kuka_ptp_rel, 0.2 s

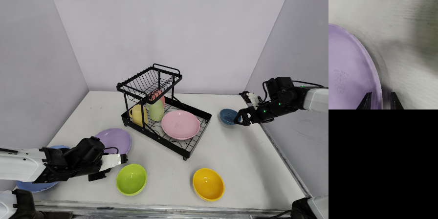R joints 1 85 62 -38 -14 -10, 361 -348 148, 45 25 -85, -31 94 12, 90. L joints -46 74 19 -1 -12 37, 212 230 21, 52 -24 -82, -85 -24 -47, 26. Camera -90 4 591, 76 0 -66, 2 -100 1

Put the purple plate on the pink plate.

R: GRIP(88.8)
L: PTP_REL {A1 -0.06, A2 -0.42, A3 0.18, A4 -0.64, A5 -0.17, A6 0.08}
L: GRIP(0.0)
